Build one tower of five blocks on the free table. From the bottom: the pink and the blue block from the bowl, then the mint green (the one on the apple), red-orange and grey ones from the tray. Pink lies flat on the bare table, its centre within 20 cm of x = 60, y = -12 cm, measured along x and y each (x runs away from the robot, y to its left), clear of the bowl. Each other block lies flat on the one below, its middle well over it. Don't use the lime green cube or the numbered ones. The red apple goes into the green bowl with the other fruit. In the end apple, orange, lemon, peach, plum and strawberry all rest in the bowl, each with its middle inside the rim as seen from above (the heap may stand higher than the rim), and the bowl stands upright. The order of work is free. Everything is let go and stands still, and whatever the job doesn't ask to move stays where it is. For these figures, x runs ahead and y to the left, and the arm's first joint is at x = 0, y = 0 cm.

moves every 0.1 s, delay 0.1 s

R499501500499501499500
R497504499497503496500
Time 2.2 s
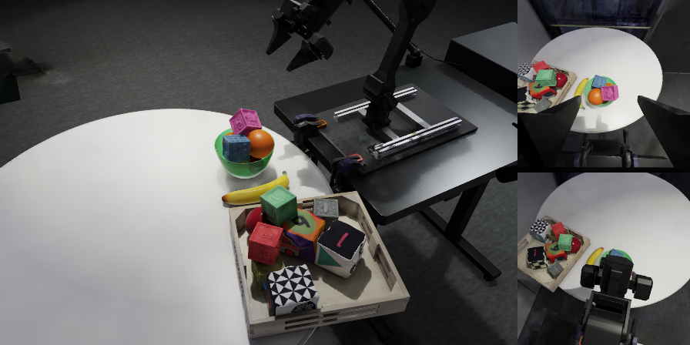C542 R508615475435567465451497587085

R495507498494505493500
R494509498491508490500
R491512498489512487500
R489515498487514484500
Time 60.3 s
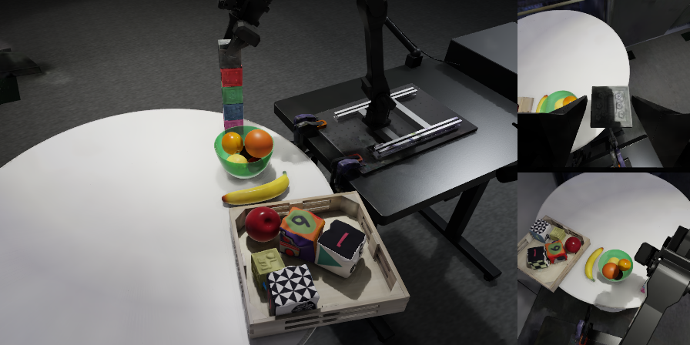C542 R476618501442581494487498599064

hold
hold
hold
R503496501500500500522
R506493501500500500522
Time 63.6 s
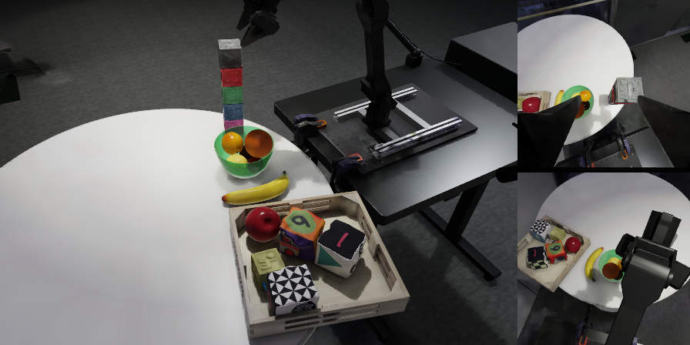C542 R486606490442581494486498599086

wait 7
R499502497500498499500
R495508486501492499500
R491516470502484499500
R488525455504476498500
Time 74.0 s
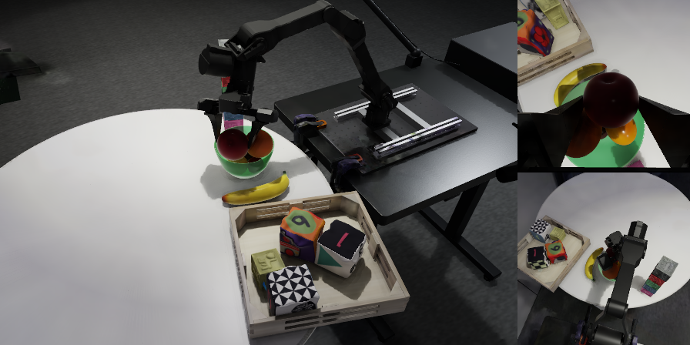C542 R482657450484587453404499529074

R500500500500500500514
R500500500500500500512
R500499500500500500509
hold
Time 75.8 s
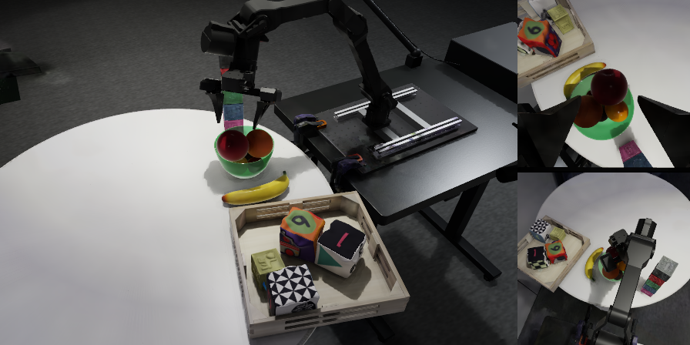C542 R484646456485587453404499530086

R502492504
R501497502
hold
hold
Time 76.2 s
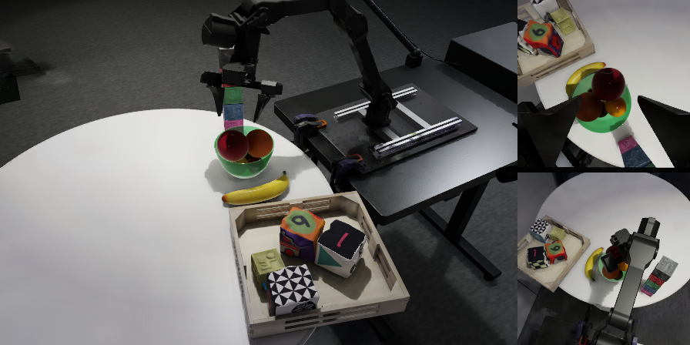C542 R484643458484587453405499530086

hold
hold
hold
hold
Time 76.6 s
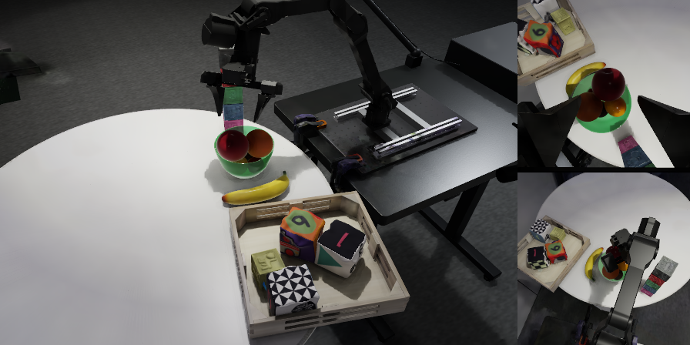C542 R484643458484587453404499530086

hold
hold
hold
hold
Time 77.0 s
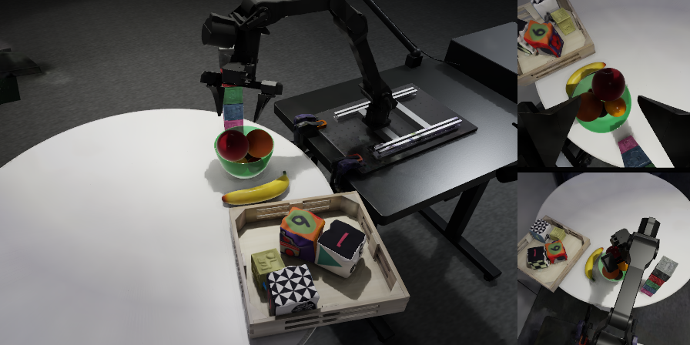C542 R484643458484587452404499530086

hold
hold
hold
hold
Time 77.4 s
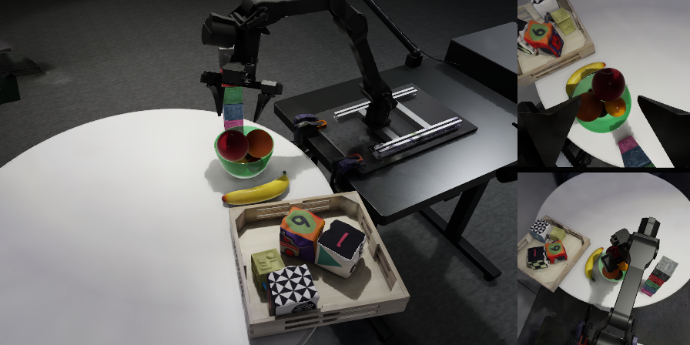C542 R484643458484587452404499530086

done
